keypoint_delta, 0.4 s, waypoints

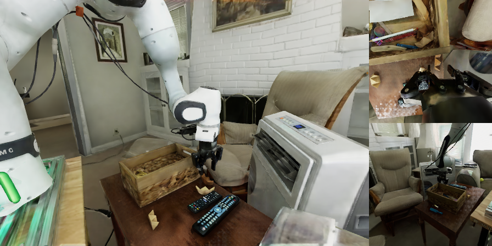R 67 388 680, -5 99 9, 88 0 47, 56. Camera 452, -2 25 97, 100 7 0

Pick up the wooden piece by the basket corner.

R503538509503499506497499496
